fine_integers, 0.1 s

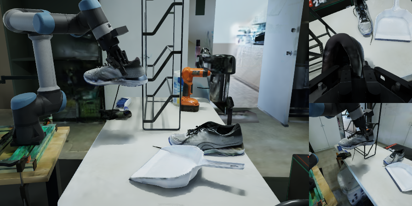R 495 -281 296, 44 -10 -89, -47 -87 -14, 9. Camera 462 -1319 447, 14 95 -27, 99 -15 0
49471,-28146,29593,-29332,7815,-7273,940

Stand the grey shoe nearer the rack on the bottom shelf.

40305,-22631,26841,-28006,11209,-7660,0
